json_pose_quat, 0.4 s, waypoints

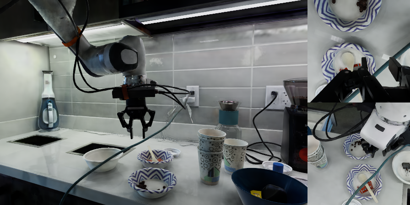R 544 185 142, 3 -2 -100, -84 54 -4, 41. Camera 261 -408 323, 51 86 -9, 86 -51 -1
{"arm": {"position": [0.544, 0.185, 0.142], "rotation": [0.009, -0.477, 0.879, -0.017], "gripper": 0.041}}

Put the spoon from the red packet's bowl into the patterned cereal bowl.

{"arm": {"position": [0.632, 0.194, 0.083], "rotation": [0.000, -0.605, 0.796, -0.003], "gripper": 0.040}}
